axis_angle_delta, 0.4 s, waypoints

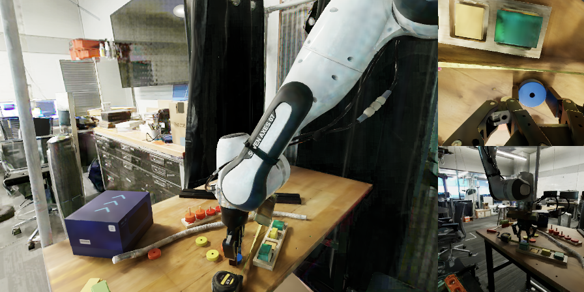R 474 68 14, -1 0 -100, -46 89 0, 36. Camera 93 461 471, 71 -65 -25, -68 -73 -5

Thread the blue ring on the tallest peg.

position: -0.1 0.0 2.6; rotation: -0.02 -0.11 0.99 0.6; gripper: 0.0
